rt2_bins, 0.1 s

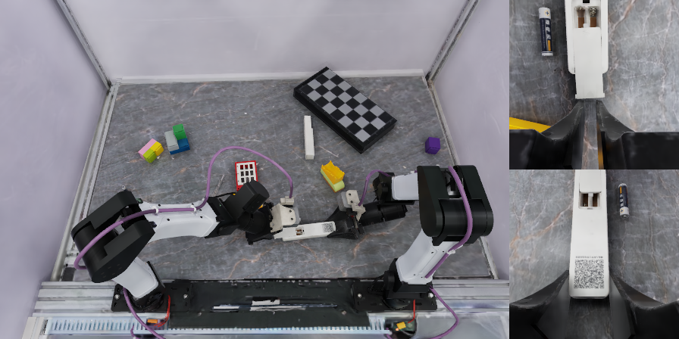R 180 -162 18, -9 93 -36, 99 10 -1, 36. L 162 0 27, 6 -65 -75, -100 -9 0, 10. Camera -164 13 955, 49 3 -87, 0 -100 -3

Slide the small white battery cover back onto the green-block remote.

0 128 128 128 128 128 128 227 128 125 128 128 128 128 227
